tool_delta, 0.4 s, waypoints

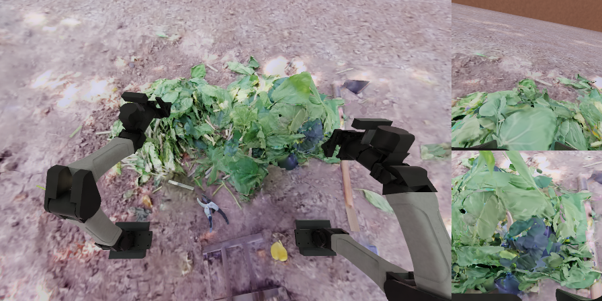R 418 568 211, 0 68 73, 100 0 0, 74. L -279 649 449, 24 19 95, 96 -18 -21, 73. Camera 838, 2 95 32, 100 -2 0

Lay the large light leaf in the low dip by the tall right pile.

R500500500500500500500 L483500504500499500501
